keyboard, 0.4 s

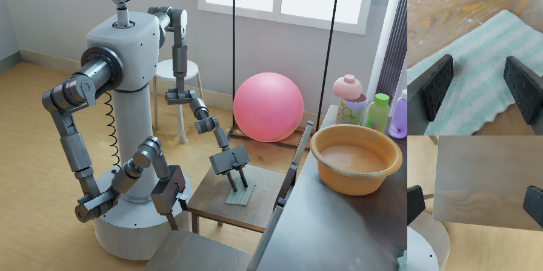R -87 1150 1159, 25 96 -8, -31 0 -95, 94. L 163 1312 1512, 35 70 -62, -86 -1 -50, 48. Camera 1335, 0 56 83, 100 0 0

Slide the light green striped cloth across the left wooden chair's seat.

L> d13 f2 w5 x1
